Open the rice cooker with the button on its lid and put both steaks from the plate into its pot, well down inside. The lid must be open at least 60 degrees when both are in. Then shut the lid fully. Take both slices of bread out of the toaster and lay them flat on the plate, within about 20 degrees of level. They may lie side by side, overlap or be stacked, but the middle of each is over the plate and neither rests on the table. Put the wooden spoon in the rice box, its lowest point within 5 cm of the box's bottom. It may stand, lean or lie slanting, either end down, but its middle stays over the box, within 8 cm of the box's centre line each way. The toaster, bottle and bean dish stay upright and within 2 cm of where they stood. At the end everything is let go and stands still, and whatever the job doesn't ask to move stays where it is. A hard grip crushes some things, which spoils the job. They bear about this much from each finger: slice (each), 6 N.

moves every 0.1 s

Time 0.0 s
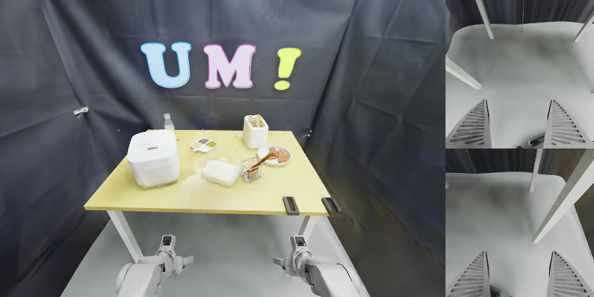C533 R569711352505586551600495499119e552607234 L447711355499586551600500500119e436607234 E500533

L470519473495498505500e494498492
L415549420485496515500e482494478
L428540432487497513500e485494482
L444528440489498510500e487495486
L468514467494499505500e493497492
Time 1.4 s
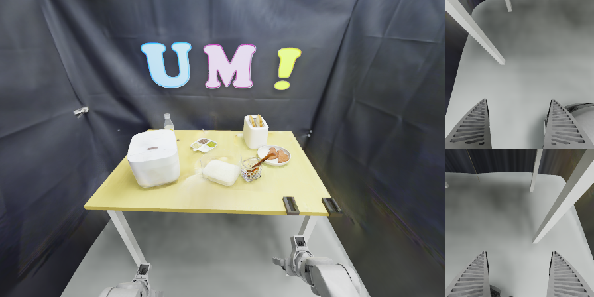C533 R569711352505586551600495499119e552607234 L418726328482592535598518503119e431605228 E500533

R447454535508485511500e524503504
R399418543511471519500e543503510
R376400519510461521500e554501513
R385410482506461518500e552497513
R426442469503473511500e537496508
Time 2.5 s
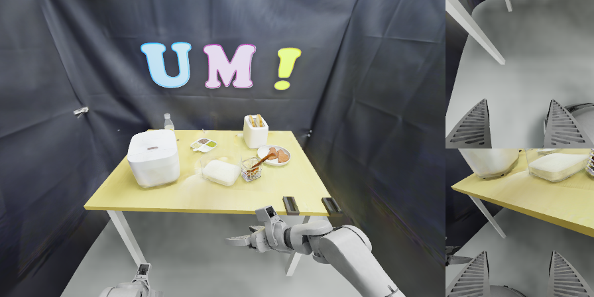C533 R512669356445570546579525556119e575607239 L418726328482592535598518503119e431605228 E500533

R498500499
hold
R497496502e500500502
R488487507502497501500e503500510
R476475516505493502500e507499522
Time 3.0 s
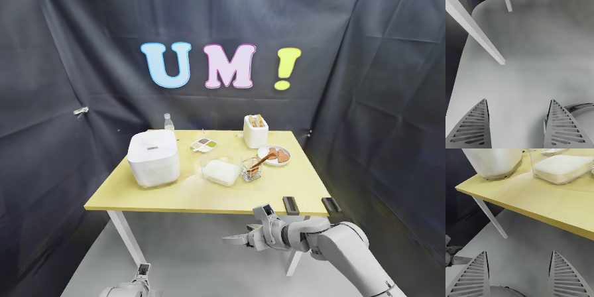C533 R508666357443569544576525559119e576606243 L418726328482592535598518503119e431605228 E500533

R467463523507490503500e511497534
R463453527508488502500e514494544
R462448528509487501500e517489551
R466446527510486500500e520483555
R473447525510486498500e522477557
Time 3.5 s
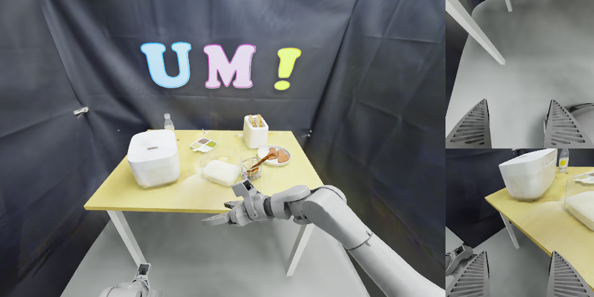C533 R487644365430562536558520579119e584601264 L418726328482592535598518503119e431605228 E500533

R481449524509487496500e523470558
R490452523508489495500e524464556
R500455524508491494500e525459552
R509459524507493493500e525455545
R517461525506495493500e524453539
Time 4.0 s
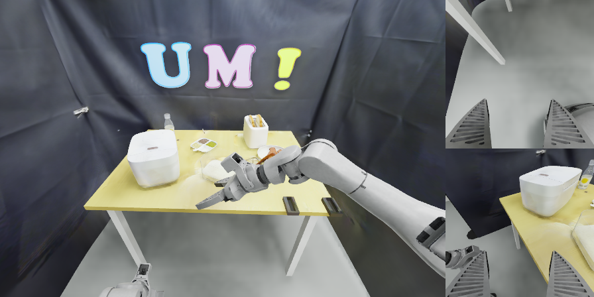C533 R483625370430566528543508590119e595583289 L418726328482592535598518503119e431605228 E500533

R522463526505497494500e522453532
R524466526504500495500e520456525
R524469523503501495500e517461518
R521473520503502496500e514467513
R517478516502502498500e511475508
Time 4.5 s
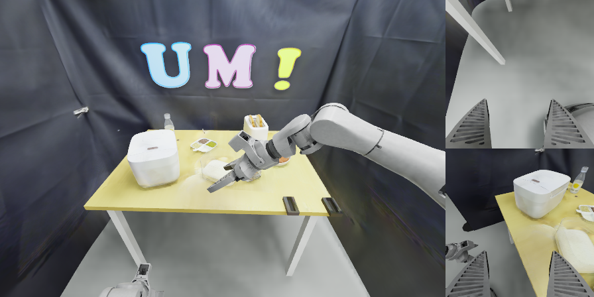C533 R493613378436571529542501591119e604565299 L418726328482592535598518503119e431605228 E500533

R511486512e507485504
R504492507e503494502
R500496502
R499498501
R499498501
R499498501
R499498501
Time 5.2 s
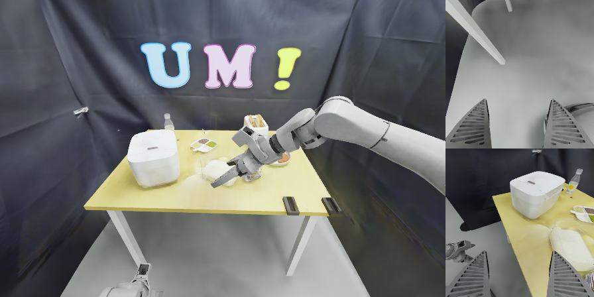C533 R496610380436571530543500590119e605562300 L418726328482592535598518503119e431605228 E500533

R499498501
hold
B505500504
B510500508
B515500512
B519501513
B521501514
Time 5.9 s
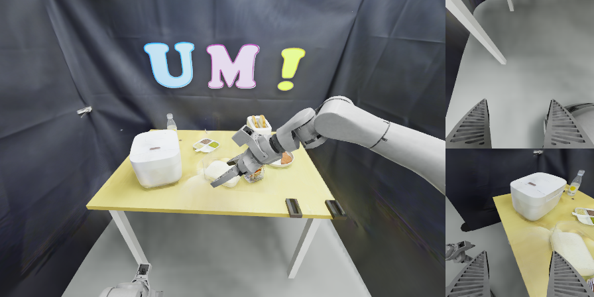C533 R496612378436571530543500590119e606564297 L419728325482592535598518503119e431607225 E500533

B522501514
B522501514
B522501514
B522502514
B523502514
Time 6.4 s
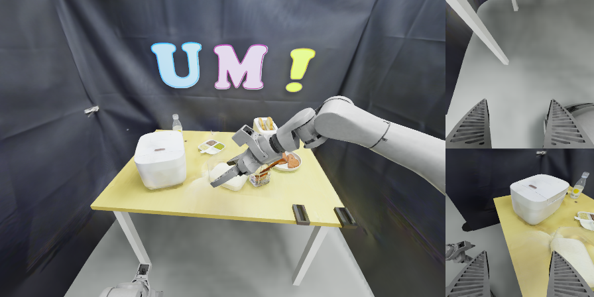C532 R496609378436571530542500591119e606561299 L419725325482592535598518504119e432604225 E500533

B523502514
B523502514
B523502515
B522503515
B522503514
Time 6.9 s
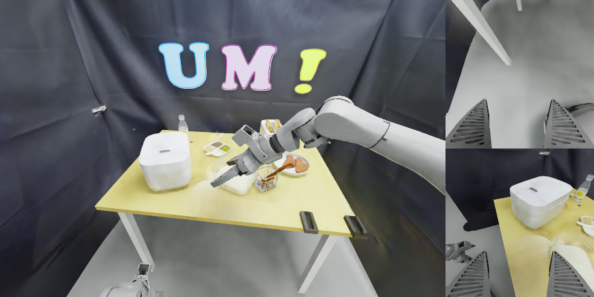C533 R498612380436571530543500590119e608564300 L420728327482592535598518504119e433607227 E500533

B522503514
B522503514
B523503514
B523503515
B523502515
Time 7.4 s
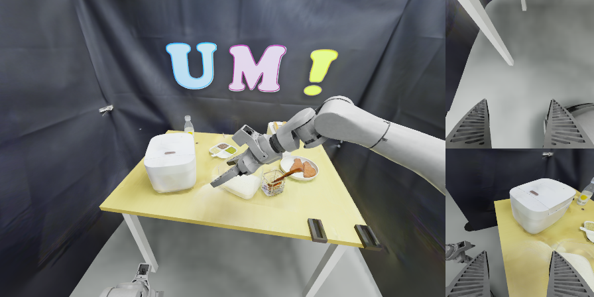C534 R495615375436571530543500590119e605566294 L418730322482592535598518504119e430609222 E500533

B523502514
B522502514
B522502514
B522503514
B522503515
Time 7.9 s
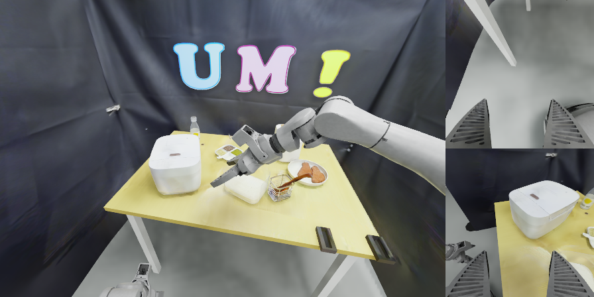C533 R495611377436571530543500590119e605563297 L418727324482592535598518504119e430606224 E500533

B523503515
B523503514
B523502514
B523502514
B523502514
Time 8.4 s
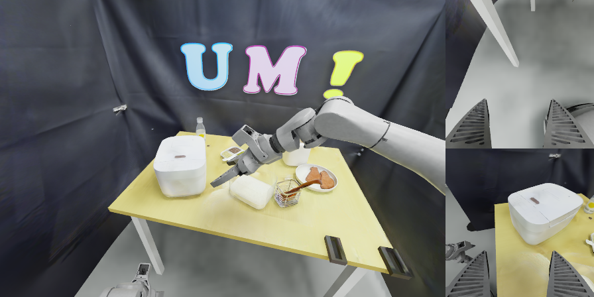C533 R496609375436571530543500590119e605560295 L418724322482592535598518504119e431603222 E500533

B523502515
B523502515
B522502514
B522503514
B522503514
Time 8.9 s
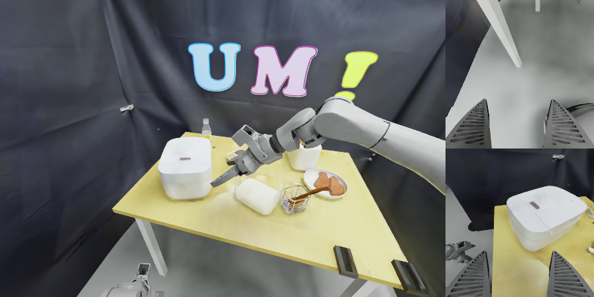C533 R495613379436571530542500591119e605565299 L418729325482592535598518504119e431608225 E500533

B522503514
B523502515
B523502515
B523502514
B523502514
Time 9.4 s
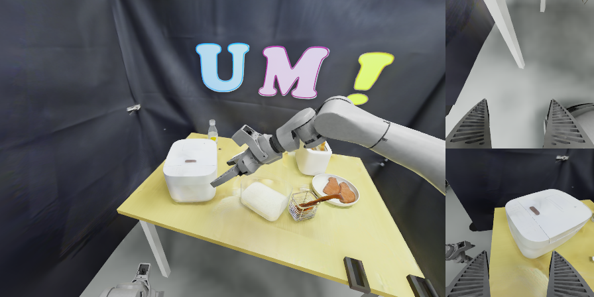C533 R496608382436571529542500591119e607560303 L420724328481592534598518505119e433603228 E500533

B523502514
B523502514
B523502515
B523502514
B523502514
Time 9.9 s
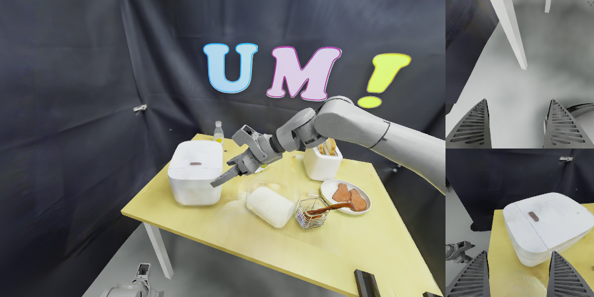C533 R496611380436571530543500590119e605563299 L418727328482592535598518503119e430606228 E500533

B523502514
B523502515
B523502515
B523502514
B523502514
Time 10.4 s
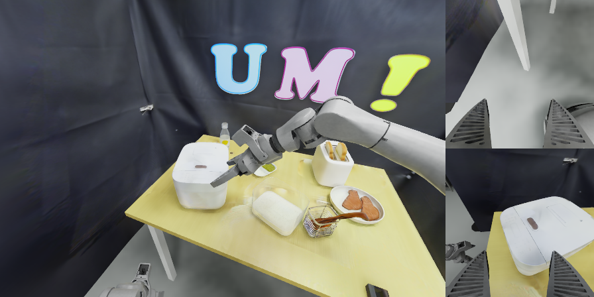C533 R496613375436571530543500590119e606565295 L419729322482592535598518504119e431608222 E500533

B523502514
B522502514
B522502514
B522502514
B523502515
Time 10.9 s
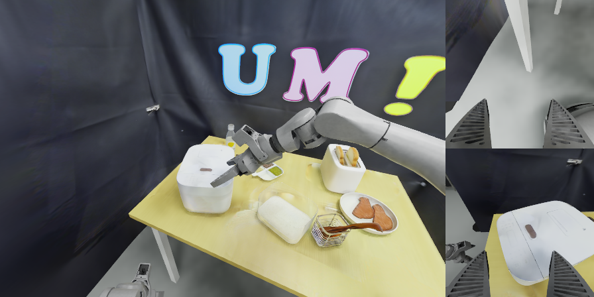C533 R497611377436571530542500591119e607563297 L420727323481592535598518504119e433606223 E500533

B523502515
B523502515
B523502514
B523502514
B523502514
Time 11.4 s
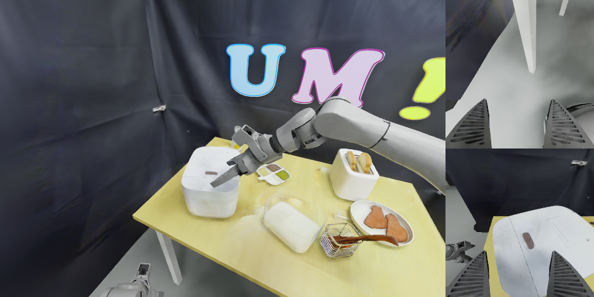C533 R496613378436571530542500591119e606565298 L419729325482592535598518504119e432608225 E500533

B523502514
B523501514
B523501514
B523501514
B523502515
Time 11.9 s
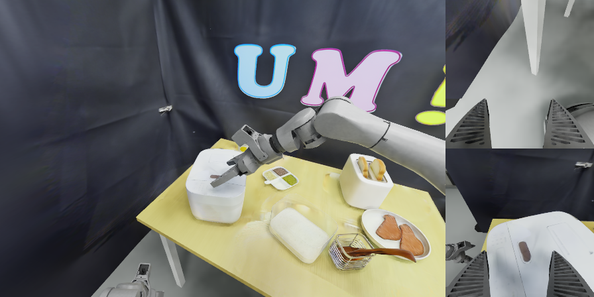C533 R501611376436571530543500590119e611563295 L424727323482592535598518503119e436606223 E500533

B523502515
B518502510
B513501506
B508501502
B505501501
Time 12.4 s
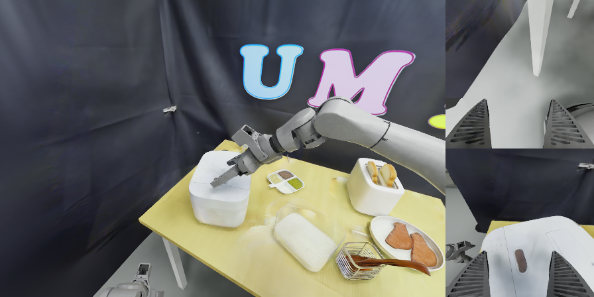C533 R498609376436571530543500590119e608561296 L421725324482592535598518503119e433604224 E498534

hold
E398569
E398569
E443528
E488501
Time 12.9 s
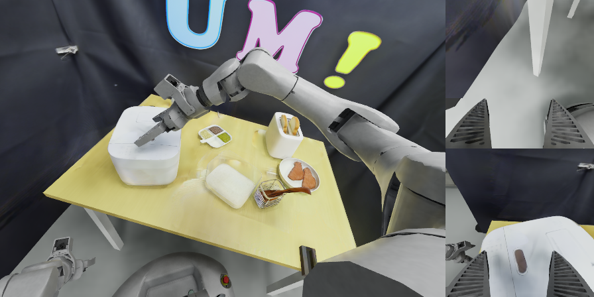C543 R455606368430571509512500599119e585558326 L398722294472592527592518534119e442601203 E479546

hold
hold
R499502501501499499460
R497504502501499499460
R496506503501499499460
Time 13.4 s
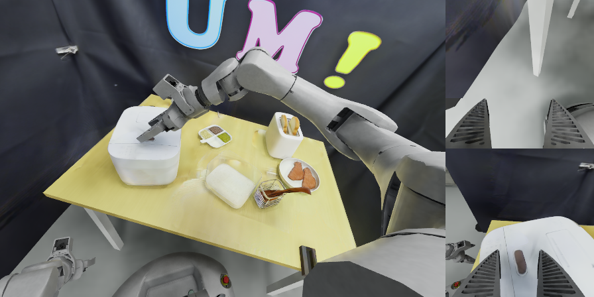C543 R455606368430571508512500599070e584558327 L398722294472592527592518534119e442601203 E479546

R497506503500499500460
R498504503500499500460
R499505502501500500460
R499505501501500500475
R500507500
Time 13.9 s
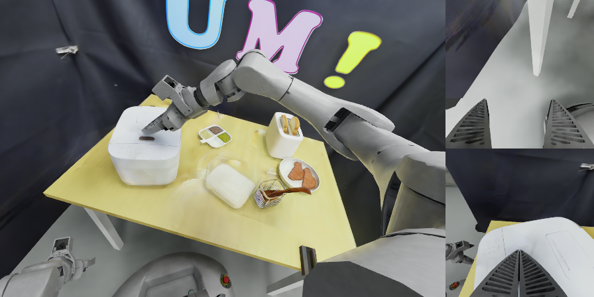C543 R454608369430571508511499599000e583558327 L398722294472592527592518534119e442601203 E479546

R501508500
R501508500
R501507500
R501507499
R501507499
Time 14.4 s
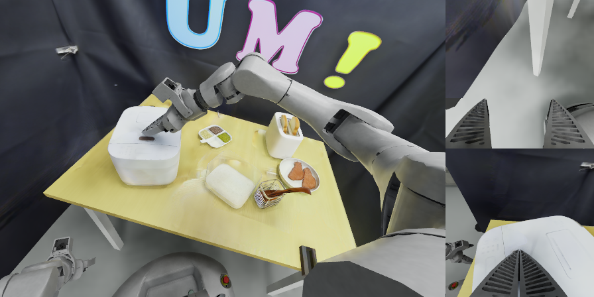C543 R454609369430571508511499599000e583559326 L398722294472592527592518534119e442601203 E479546

R501507499
R502507500
R502507500
R501507500
R502507500
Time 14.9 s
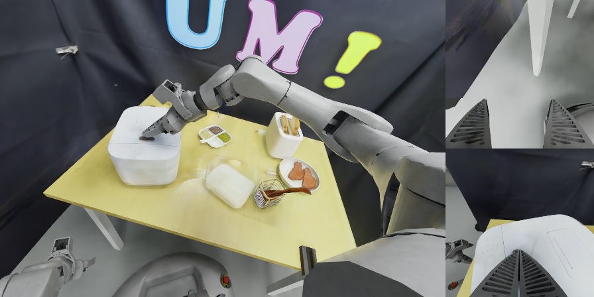C543 R453611369430570508511499599000e584559326 L398722294472592527592518534119e442601203 E479546

R502507500
R501507500
R501507500
R501505499
R501504499
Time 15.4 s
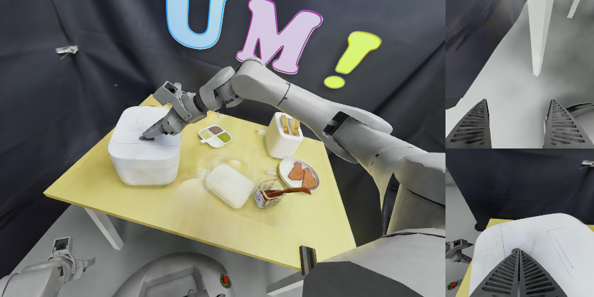C543 R454612369430571508511499599000e584560326 L398722294472592527592518534119e442601203 E479546

R501504499
R501504499
R501504499
R501503499
R501503499
R501502500
hold
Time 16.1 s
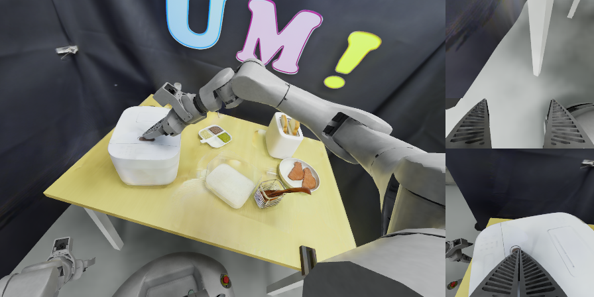C543 R454612369430571508511499599000e584560325 L398722294472592527592518534119e442601203 E479546

hold
R500502500
R500503500
R501503500
hold
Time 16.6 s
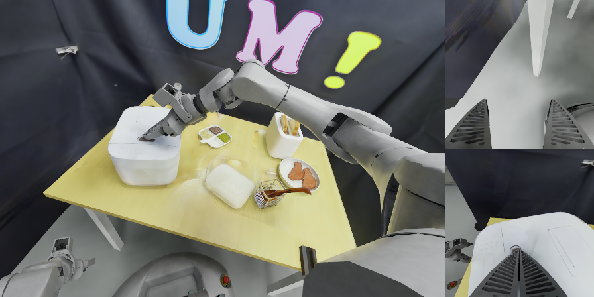C543 R454613369430571508511499599000e584560325 L398722294472592527592518534119e442601203 E479546

hold
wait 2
R500496496e500500500
R499483485499501501500e502498500
R500469470498502501500e506496500
R506467462e508495499
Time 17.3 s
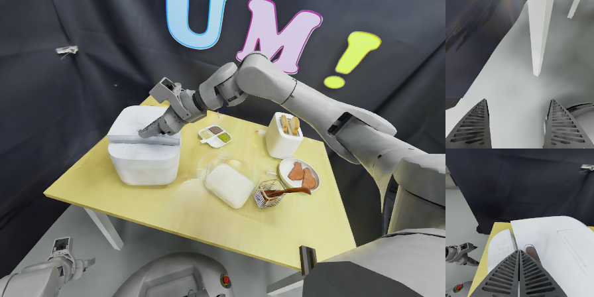C543 R453604361429570509512500599000e585559325 L398722294472592527592518534119e442601203 E479546

R511474462500499499500e509496498
R511485474e507497498
R506495489e503499499
R503499498
hold
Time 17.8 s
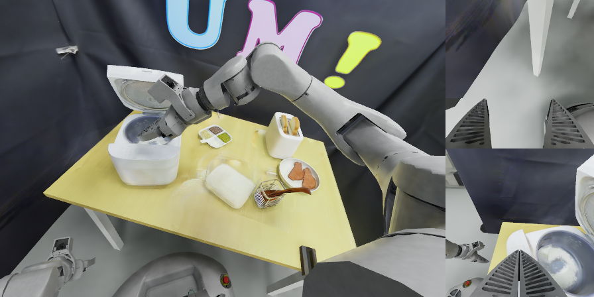C543 R456599353430570508511500599000e587558325 L398722294472592527592518534119e442601203 E479546

hold
hold
hold
hold
R500499499500499499540
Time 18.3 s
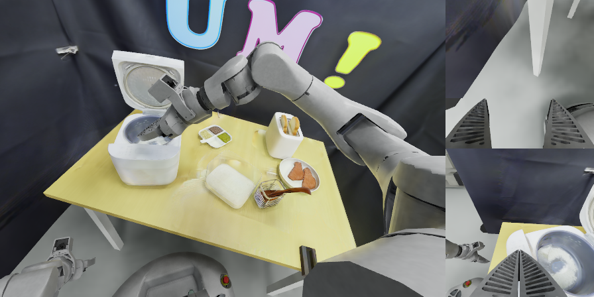C543 R457599353430571508511500599006e587558325 L398722294472592527592518534119e442601203 E479546

R500499499500499500540
R499498500501500500540
R499499502501500500540e502495502
R499500499500500500540e502495501
R499497501500500501526
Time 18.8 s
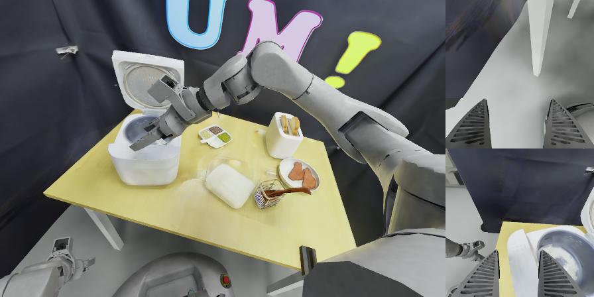C543 R457599352430571508511500599082e588557325 L398722294472592527592518534119e442601203 E479546

R500499501500500500510
hold
hold
hold
hold
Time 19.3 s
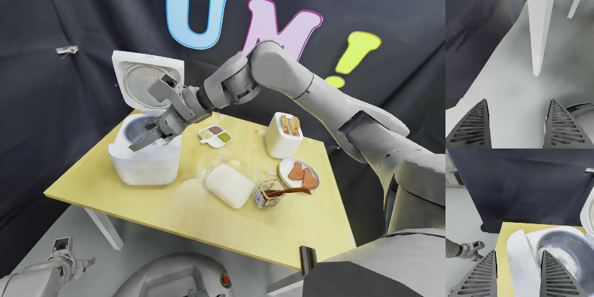C543 R457598352430571508511500599087e588557325 L398722294472592527592518534119e442601203 E479546

R501500500499501501500e501502499
R503500500496503502500e503507495
R507501500491505504500e505515490
R513503502487508506500e508521484
R520508500483510506500e511525478
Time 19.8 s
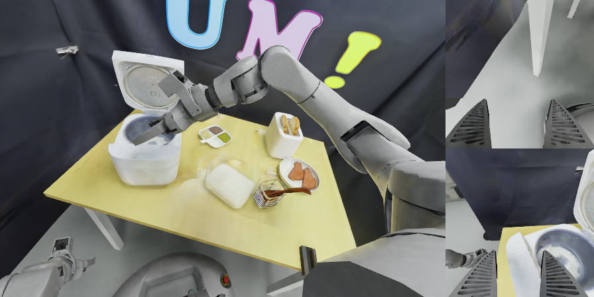C543 R458596355426567507518510598087e590561322 L398722294472592527592518534119e442601203 E479546

R527512500482511506500e513526474
R532514502482511506500e515525471
R535516501482511506500e517522469
R536515500483511505500e517518470
R534514499486510504500e515514473
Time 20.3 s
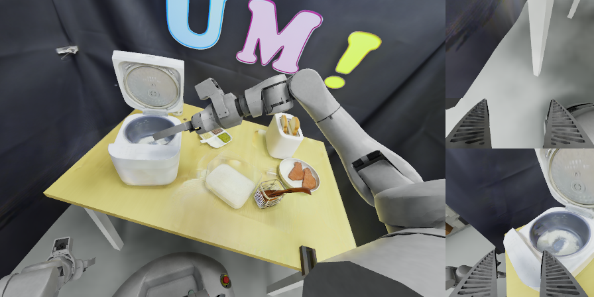C543 R475597359418557505534541584087e597572309 L398722294472592527592518534119e442601203 E479546

R528513500489507503500e512510478
R518511497493504501500e508506486
R508506496497502500500e504503493
R503504497
R501502498
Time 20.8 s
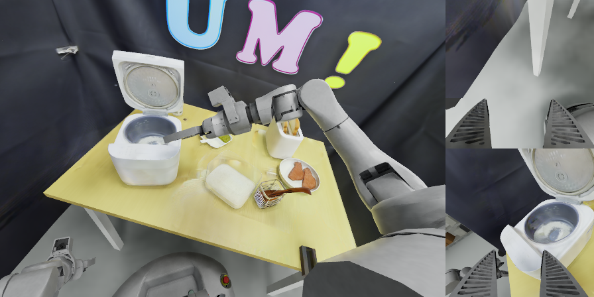C543 R481600359418557505538548579087e601574303 L398722294472592527592518534119e442601203 E479546

hold
hold
R512507512499504499500e503499498
R544527544497515494500e509498492
R592554579495529487500e517496484
R644574592493539481500e524492477
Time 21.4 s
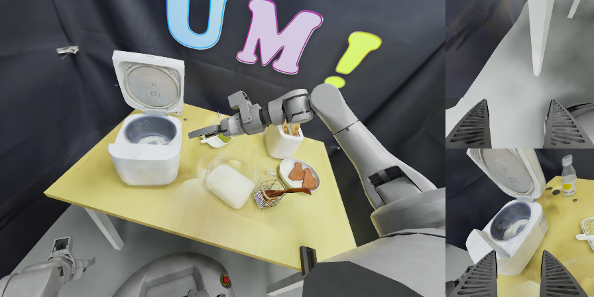C543 R507613382430566525564544562087e605573299 L398722294472592527592518534119e442601203 E479546

R599551552495525487500e516495484
R624553539494528484500e518492483
R592535528496520489500e513494488
R637545522494527483500e516490485
R599529513496520488500e511493489
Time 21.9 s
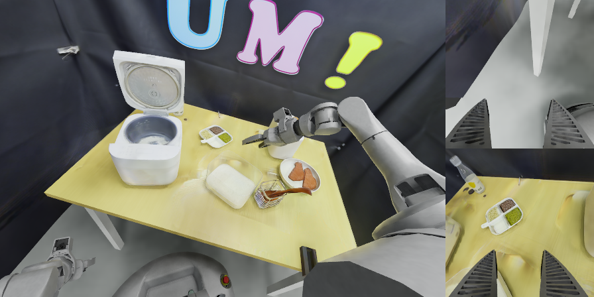C543 R565634402465583544593527523087e613569292 L398722294472592527592518534119e442601203 E479546

R633531502494525484500e514489487
R666527490493530480500e517484485
R615518488495520485500e511489490
R582511481495515489500e508492493
R570504485496513491500e506492496
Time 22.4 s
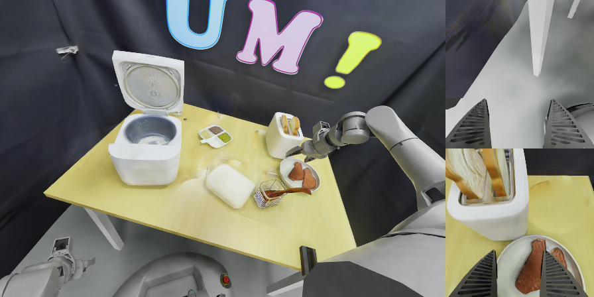C543 R622643399504590543599503486087e618564287 L398722294472592527592518534119e442601203 E479546

R540502491498507495500e504495498
R509500497
hold
hold
hold
hold
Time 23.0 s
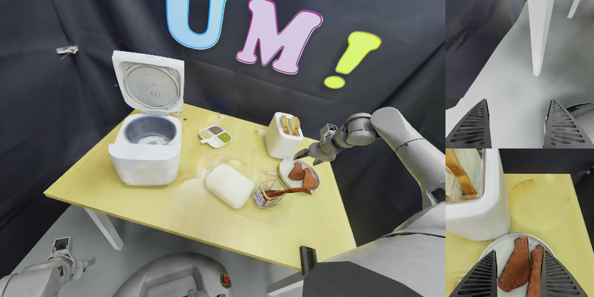C543 R628643397508591541598500482087e619563287 L398722294472592527592518534119e442601203 E479546

R501505504500501500465
R502511506500501500465
R503511508501501500484
R503509509501501500505
R503510507
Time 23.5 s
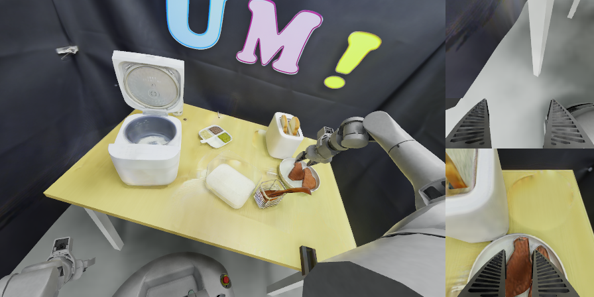C543 R629649399508591541598500481052e618564288 L398722294472592527592518534119e442601203 E479546

R503508508
R502507507501502500500
R502507506
R502507504
R502505504
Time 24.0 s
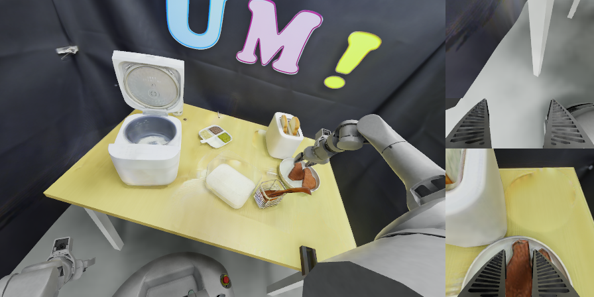C543 R630652401508591541598500479052e616566290 L398722294472592527592518534119e442601203 E479546

R501505504
R501506503
R502506503
R502505502
R501504502
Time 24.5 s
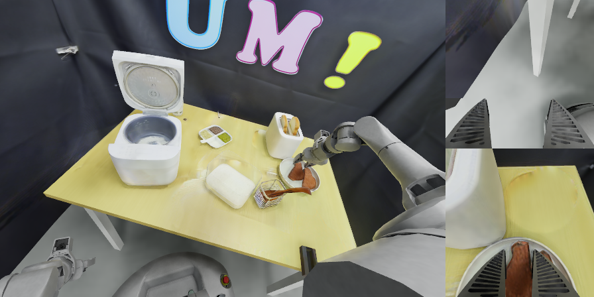C543 R630655402508591541598500479052e615567291 L398722294472592527592518534119e442601203 E479546

R501505502
R501504502
R501503502
R501503502
R501504502
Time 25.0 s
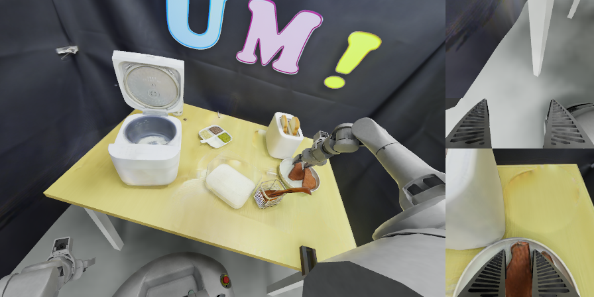C543 R630657403508591541598500479052e615567292 L398722294472592527592518534119e442601203 E479546

R501503502
R501503501
R502503501
R502504501
R501503502
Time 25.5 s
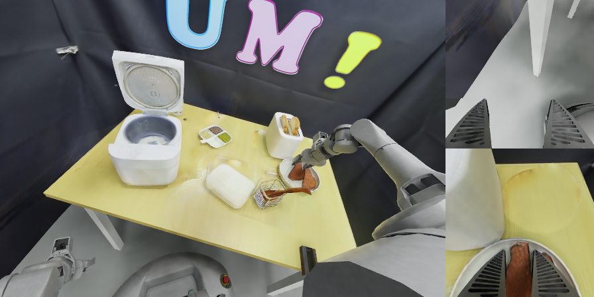C543 R631658403508591541598500479052e614568292 L398722294472592527592518534119e442601203 E479546

R501503502
R501503501
R501503501
R501503501
R501502501
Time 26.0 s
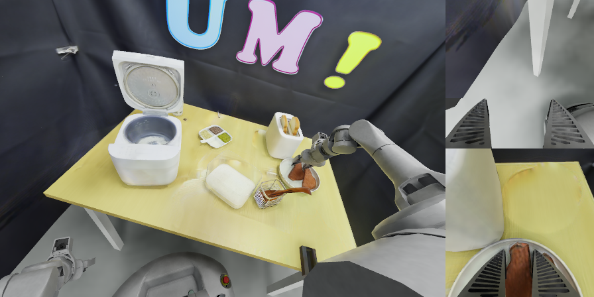C543 R631659404508591541598501479052e614568293 L398722294472592527592518534119e442601203 E479546

hold
hold
hold
R501501500500500499460
R500500500500500500460
R499500499499500500468
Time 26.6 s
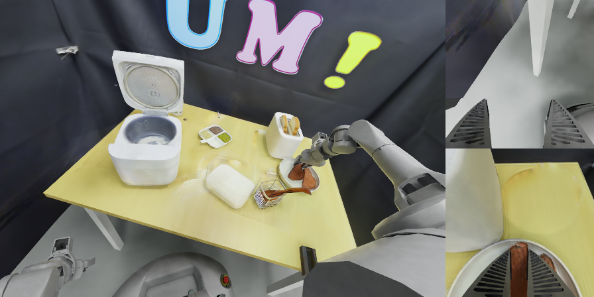C543 R631659404509591542598500479031e613568293 L398722294472592527592518534119e442601203 E479546

R500499499499500500471
R500499499500500500471
R500500499500500500471
hold
hold
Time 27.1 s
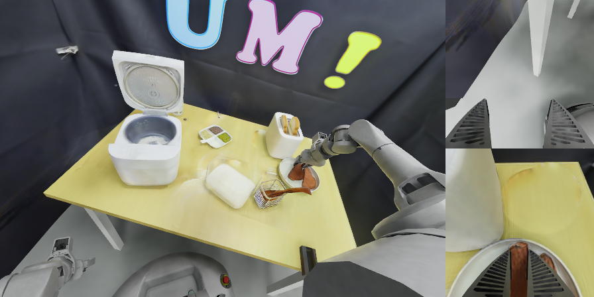C543 R631659404509591541598500479030e614567293 L398722294472592527592518534119e442601203 E479546

hold
R500486495498498501490e505492501
R496455485495494502490e514474502
R489430476493489502490e520459502
R491441475493489499490e516463502
R497475484495494498490e507481502
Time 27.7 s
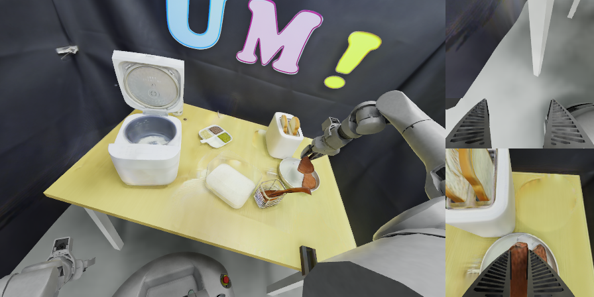C543 R627637397502594535600501491030e619556294 L398722294472592527592518534119e442601203 E479546

R501496493
R500500498
hold
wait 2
R491500501500499502490e499500501
R469500505500497506490e497502504
